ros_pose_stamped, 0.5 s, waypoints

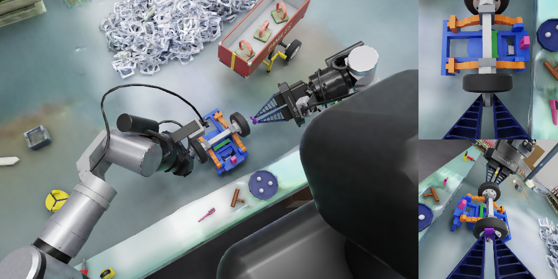R 346 -139 120, 11 93 -35, 86 9 50, 13. L 353 68 82, 3 -50 -86, -100 -9 1, 17. Camera 92 151 918, 31 -17 -94, -48 -88 0
right_pose: {position: {x: 0.3463, y: -0.1395, z: 0.1204}, orientation: {x: -0.437, y: -0.695, z: -0.514, w: 0.247}}
right_gripper: {position: 0.0131}
left_pose: {position: {x: 0.3535, y: 0.0678, z: 0.0823}, orientation: {x: 0.714, y: -0.649, z: 0.188, w: 0.180}}
left_gripper: {position: 0.0169}

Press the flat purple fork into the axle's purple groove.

right_pose: {position: {x: 0.3498, y: -0.1349, z: 0.1186}, orientation: {x: -0.432, y: -0.691, z: -0.521, w: 0.254}}
right_gripper: {position: 0.0000}
left_pose: {position: {x: 0.3534, y: 0.0676, z: 0.0822}, orientation: {x: 0.714, y: -0.649, z: 0.188, w: 0.181}}
left_gripper: {position: 0.0000}
